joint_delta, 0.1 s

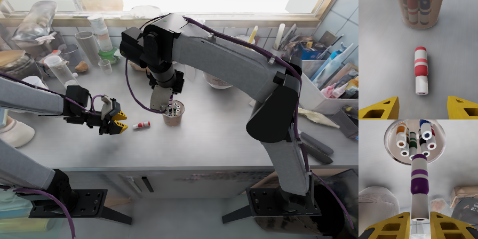R joints 58 130 137 -84 29 -110, 315 24 208, 52 -8 -85, 24 97 6, 15. L joints 3 94 36 -12 56 65, 285 216 55, 24 -81 -53, -96 -28 0, 40. Camera -87 -1 546, 62 -1 -79, -1 -100 1

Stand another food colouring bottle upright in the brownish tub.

R502515503483513499485 L500500500499500500501
